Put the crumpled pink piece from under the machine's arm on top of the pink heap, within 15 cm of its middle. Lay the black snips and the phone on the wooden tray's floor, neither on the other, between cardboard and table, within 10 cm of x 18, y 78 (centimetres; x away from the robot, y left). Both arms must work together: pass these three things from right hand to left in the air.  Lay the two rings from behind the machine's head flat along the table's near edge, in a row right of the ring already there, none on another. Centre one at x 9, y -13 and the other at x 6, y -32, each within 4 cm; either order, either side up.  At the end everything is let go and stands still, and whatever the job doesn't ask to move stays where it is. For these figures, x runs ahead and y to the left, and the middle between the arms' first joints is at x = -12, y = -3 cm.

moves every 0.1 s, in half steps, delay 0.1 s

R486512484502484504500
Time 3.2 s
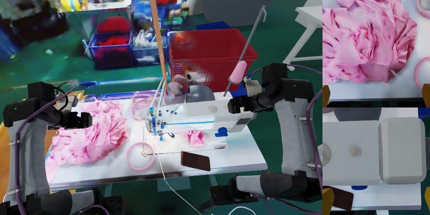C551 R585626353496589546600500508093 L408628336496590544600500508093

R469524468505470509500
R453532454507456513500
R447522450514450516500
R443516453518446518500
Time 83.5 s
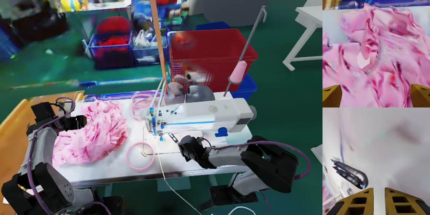C551 R523700340465572559536569437007 L388654358498572570600498504068

R508500497
R506498501
R504498502
R504500502
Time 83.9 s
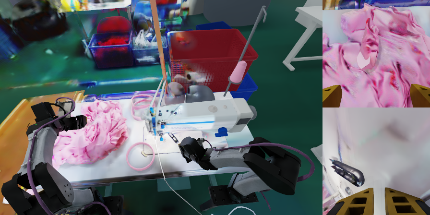C551 R524700339466573559535568436007 L388654358498572570600498504068

hold
hold
R505482489501496488534
R507464477501490476534
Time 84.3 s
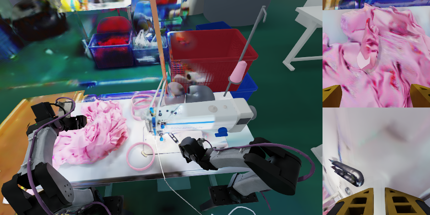C551 R524698339466572561536569438031 L388654358498572570600498504068

R507472471496484463519
R504482478495480455500
R497480494503480456500
R490476501509478459500
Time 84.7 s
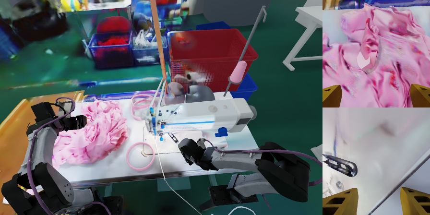C551 R527697334478581555553557437040 L388654358498572570600498504068

R483472508512476461500
R478468514516476464500
R474464515520474466500
R472464515524474468500
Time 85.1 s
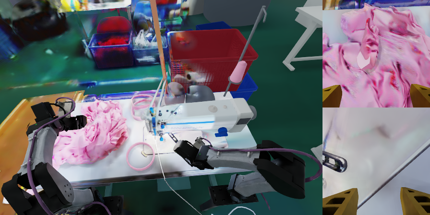C551 R528696332490583555571545446040 L388654358498572570600498504068

R472466517526474469500
R471466521527474471500
R469466523529472473500
R467466524531472475500
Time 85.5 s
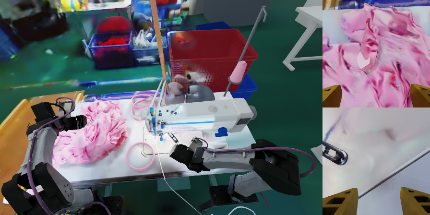C551 R528695331497579561584534459040 L388654358498572570600498504068

R465466526533470478500
R463470526533470478500
R463472528534470480500
R463476528536468482500
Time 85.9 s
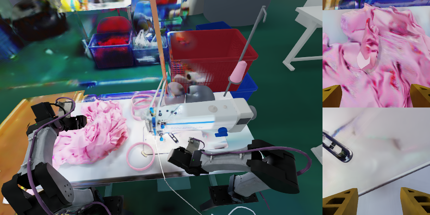C551 R528693332500571570595522477040 L388654358498572570600498504068

R465480526536468484500
R463480528538466486500
R457478527539466490500
R454474529539466494500
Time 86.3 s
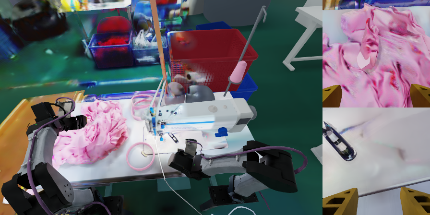C551 R529695333498564577599511493040 L388654358498572570600498504068

R450470529541466497500
R448466530542464501500
R444468534542464503500
R441468540542464507500
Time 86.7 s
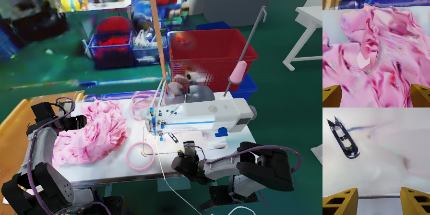C551 R529697334490554583599499512040 L388654358498572570600498504068

R439460537537474514500
R441454540532480520500
R448458536526484521500
R452462537522486521500
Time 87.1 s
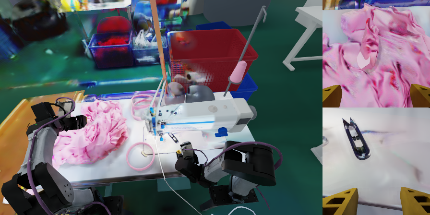C551 R526698337483545587597493523040 L388654358498572570600498504068

R452466533520486520500
R452468531520484522500
R455470527516484522500
R459470522512486519500
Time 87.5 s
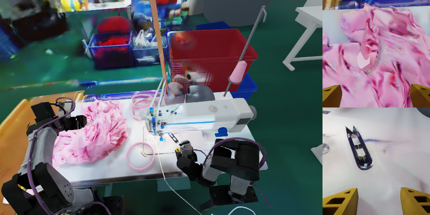C551 R525697340479539590596493526040 L388654358498572570600498504068

R462470516508488517500
R464472512508490517500
R466472512508490519500
R466472512508492519500
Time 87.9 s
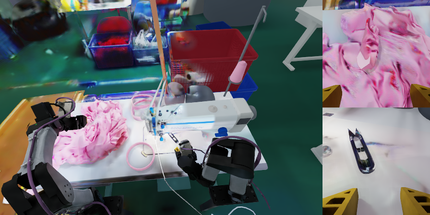C551 R524697340478539589596491527040 L388654358498572570600498504068

R466472512506492519500
R469472511506494519500
R473472511506496519500
R475474509506498517500
